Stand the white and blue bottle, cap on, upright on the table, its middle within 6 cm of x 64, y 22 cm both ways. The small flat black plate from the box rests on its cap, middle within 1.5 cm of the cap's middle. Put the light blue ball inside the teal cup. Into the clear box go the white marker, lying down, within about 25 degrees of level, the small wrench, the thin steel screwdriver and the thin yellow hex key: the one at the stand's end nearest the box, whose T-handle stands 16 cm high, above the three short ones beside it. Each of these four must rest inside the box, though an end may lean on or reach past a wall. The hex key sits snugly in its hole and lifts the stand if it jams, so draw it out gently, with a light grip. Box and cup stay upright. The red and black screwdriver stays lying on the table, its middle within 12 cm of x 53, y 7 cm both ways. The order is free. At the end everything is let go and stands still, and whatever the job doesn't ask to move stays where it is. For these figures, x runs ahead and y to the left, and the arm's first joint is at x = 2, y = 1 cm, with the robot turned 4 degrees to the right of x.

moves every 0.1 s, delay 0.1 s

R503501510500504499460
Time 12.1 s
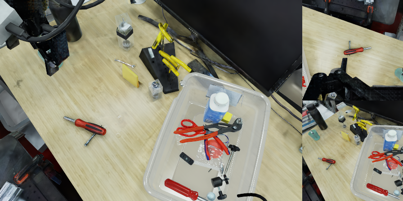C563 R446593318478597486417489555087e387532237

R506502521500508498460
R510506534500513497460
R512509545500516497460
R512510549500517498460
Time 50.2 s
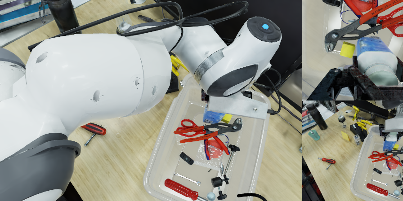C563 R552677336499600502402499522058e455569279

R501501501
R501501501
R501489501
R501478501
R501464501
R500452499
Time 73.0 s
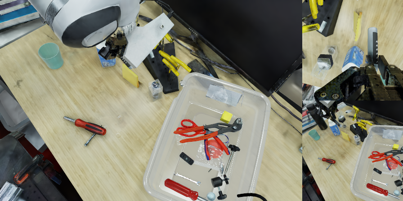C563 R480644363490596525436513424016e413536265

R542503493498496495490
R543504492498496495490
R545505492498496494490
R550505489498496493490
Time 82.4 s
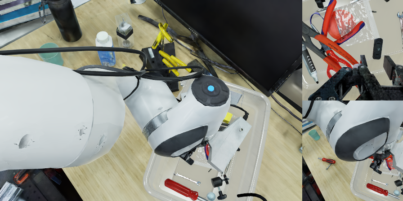C563 R531684304504600500436502423034e442549265

R493500492501499505500
R494500493501499504500
R494500492501500504500
R494500492500500504500
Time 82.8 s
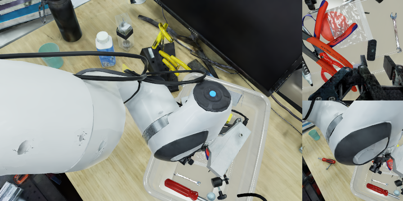C563 R530685302502600499435501424034e442549264

R494499494501499504500
R496498496501499504500
R497497498501499503500
R497497500501499503500
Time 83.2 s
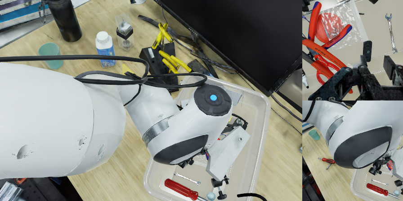C563 R529685300501600499435499424034e442549264

R497497501501499503500
R497497501501499503500
R499497501
R501498501
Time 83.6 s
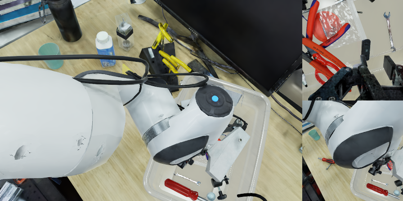C563 R528685300499600499435499424034e442548263

R502499501
R502500501
R502501501
R502501501
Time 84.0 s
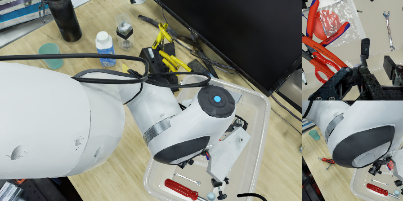C563 R528684300498600500435498424034e441548263

R502501501
R501502501
R501502501
R501502501
R501502501
R501502501
R501502501
R501502501
R501502501
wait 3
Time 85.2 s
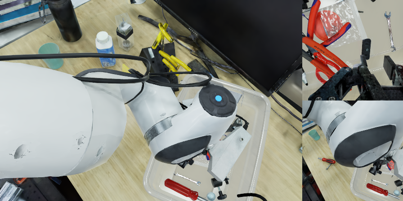C563 R528685300498600499435498424034e442549264

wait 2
R501509501
R502518502
R503525503
R505528504501501499500
R506524504
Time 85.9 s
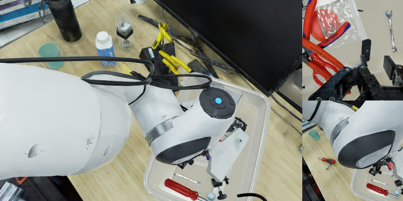C563 R527689301497600499436497424034e444550264

R506520504
R506516503501501497500
R506513503501501497500
R505512503
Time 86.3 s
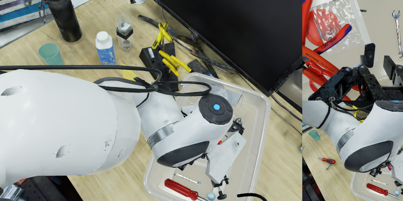C563 R528695301496600499435497424034e447554266

R504509502
R504509502
R504509502
R504510502
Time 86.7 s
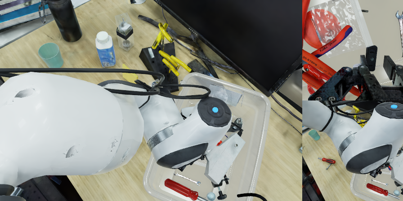C563 R528698301497600500435497424034e449555266

R504507502
R504505502
R504502502
R504501502
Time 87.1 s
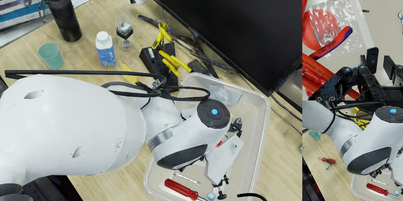C563 R528699301496600500435497424034e450556266

R504501502
R502501501
hold
hold
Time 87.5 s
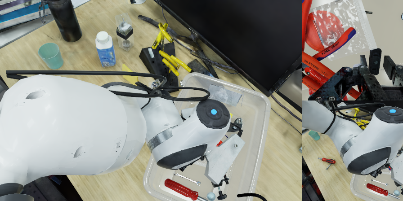C563 R529700302498600501435499424034e450556267

hold
hold
hold
hold
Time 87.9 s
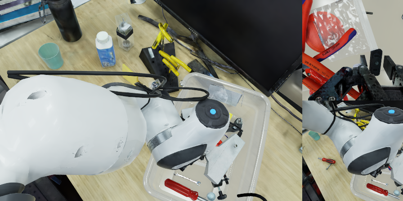C563 R529700302499600500435499424034e450556267

hold
hold
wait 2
R500498500500500500466
R500498500500500500466
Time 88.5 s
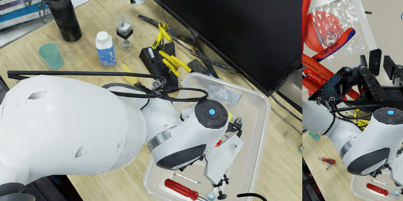C563 R529700302499600500435499424032e450556267

R500498500500500500470
R500498500500500500479
R500498500500500500483
R500498500500500500483
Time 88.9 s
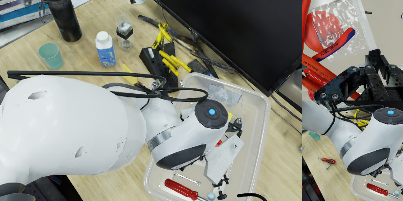C563 R529700302499600500435499424017e450556267

R500498500500500500483
hold
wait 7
R499490499
R499479500
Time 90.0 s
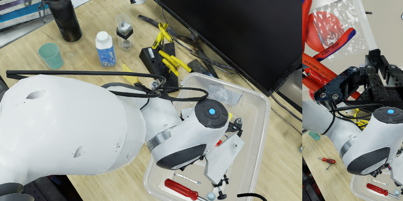C563 R529700302499600500435499424017e449556266

R501462502499504501490
R501449504499509501490
R500436511500514501490
R498429518500518501490
